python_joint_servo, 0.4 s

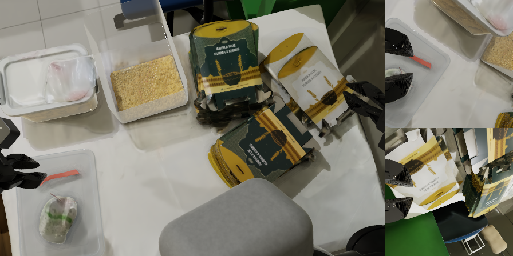R joints 53 -63 -23 -94 4 -30 9, 372 -435 118, 76 40 -50, 63 -29 72, 18. L joints 80 90 68 -118 41 47 -52, 343 366 149, 3 -37 -93, -87 -47 16, 29. Camera 147 35 1136, 21 -5 -98, -23 -97 0
right.servo_j([0.920, -1.106, -0.394, -1.641, 0.072, -0.530, 0.156])
right.gripper.move(0.018)
left.servo_j([1.394, 1.565, 1.194, -2.054, 0.721, 0.816, -0.904])
left.gripper.move(0.029)

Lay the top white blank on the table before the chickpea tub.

right.servo_j([0.641, -1.128, -0.255, -1.157, 0.640, -1.057, -0.289])
right.gripper.move(0.025)
left.gripper.move(0.030)
